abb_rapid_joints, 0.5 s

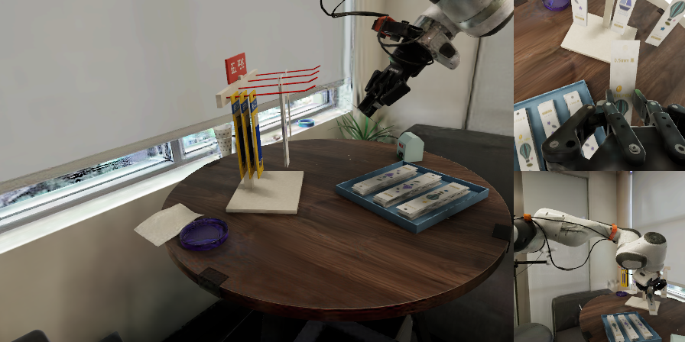R joints -6 10 -15 -101 47 121 85, 686 -107 179, 46 47 -75, 78 -62 8, 32. Camera 302 626 386, 67 -63 -39, -71 -70 -9
MoveAbsJ [-5.9,10.4,-14.6,-101.2,47.0,121.1,85.5], vmax, fine, tool0;
g_MoveTo 32.3;

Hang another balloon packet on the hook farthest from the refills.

MoveAbsJ [-9.2,14.1,-12.8,-99.1,74.4,126.8,78.8], vmax, fine, tool0;
g_MoveTo 0.0;
